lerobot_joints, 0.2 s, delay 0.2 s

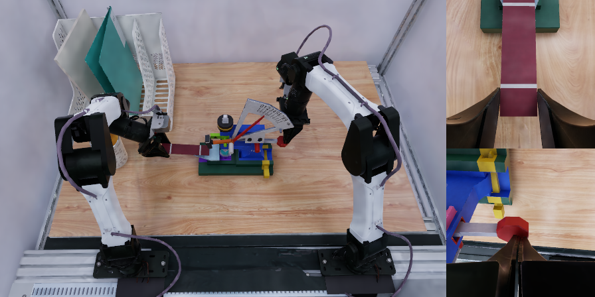R joints 22 118 110 -80 -7 23, 330 -135 132, -4 12 -99, -2 -99 -12, 0. L joints 7 111 76 -66 55 104, 334 226 74, -1 -83 -56, -100 2 0, 35. Camera -200 51 920, 53 0 -85, -1 -100 -1
{"right_j1.pos": 21.7, "right_j2.pos": 118.4, "right_j3.pos": 109.9, "right_j4.pos": -80.4, "right_j5.pos": -7.2, "right_j6.pos": 23.0, "right_grip.pos": 0, "left_j1.pos": 7.1, "left_j2.pos": 111.0, "left_j3.pos": 76.0, "left_j4.pos": -65.7, "left_j5.pos": 55.4, "left_j6.pos": 104.4, "left_grip.pos": 42}

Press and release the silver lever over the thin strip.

{"right_j1.pos": 21.4, "right_j2.pos": 119.1, "right_j3.pos": 107.4, "right_j4.pos": -76.5, "right_j5.pos": -6.3, "right_j6.pos": 22.7, "right_grip.pos": 0, "left_j1.pos": 7.1, "left_j2.pos": 111.0, "left_j3.pos": 76.0, "left_j4.pos": -65.7, "left_j5.pos": 55.4, "left_j6.pos": 104.4, "left_grip.pos": 0}
